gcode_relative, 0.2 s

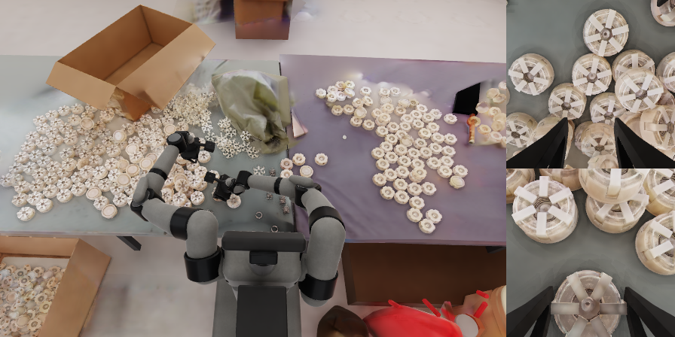R 415 202 38, 14 56 -82, 97 -23 1, 59. L 531 303 136, 0 -9 -100, -100 3 0, 39. Camera -188 19 1233, 52 1 -85, 3 -100 0

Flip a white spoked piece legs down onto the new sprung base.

T1 G91 G1 X-0.3 Y-0.7 Z-2.8 A0.0 B0.0 C0.0 S53.4
